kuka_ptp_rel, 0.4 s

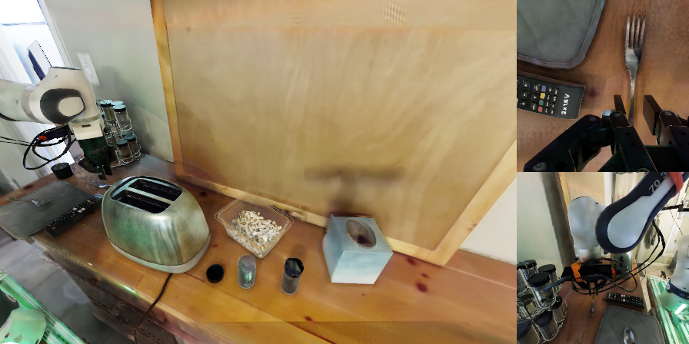R joints 0 -3 23 -142 5 136 92, 417 186 68, -3 1 -100, 95 32 -3, 25. Camera 86 -565 546, 75 34 -57, 45 -89 5

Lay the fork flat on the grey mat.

PTP_REL {A1 0.10, A2 4.27, A3 -0.32, A4 -0.79, A5 -2.98, A6 5.91, A7 2.14}
GRIP(24.9)
